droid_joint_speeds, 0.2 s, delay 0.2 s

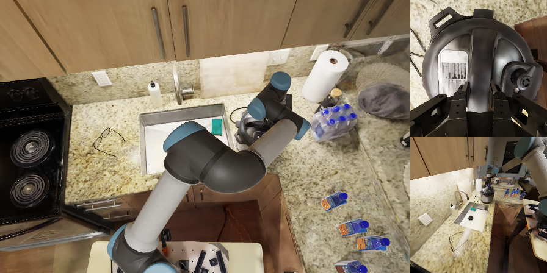R joints -222 -42 69 -117 -90 57, 657 -416 446, 0 0 -100, -99 16 0, 28. Camera 39 -131 1501, 45 0 -89, -1 -100 0

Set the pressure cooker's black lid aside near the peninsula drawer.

[0.00, 0.00, 0.00, 0.00, 0.00, -0.62, 1.00]
